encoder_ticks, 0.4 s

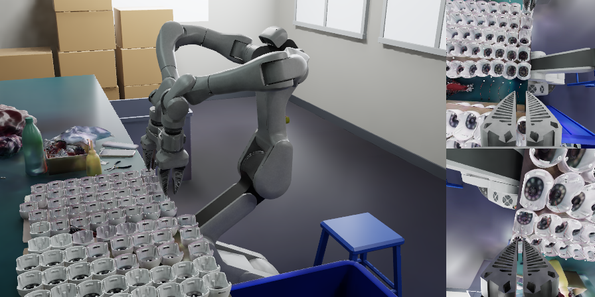R joints 26 -17 -131 -112 51 -71 39, 184 -199 82, 8 -40 -91, 98 20 0, 13. L joints -31 63 125 -119 -44 44 -50, 198 187 146, 1 -25 -97, -100 -7 1, 24. Base. Camera 546 1663 847, -32 -88 -34, -94 34 0
2339,1858,563,770,2623,1243,2488,13,1698,2767,3475,699,1550,2550,1483,24,0,0,2048

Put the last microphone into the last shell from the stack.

2495,1657,415,679,2601,1438,2493,14,1698,2767,3475,699,1550,2550,1483,24,0,0,2048
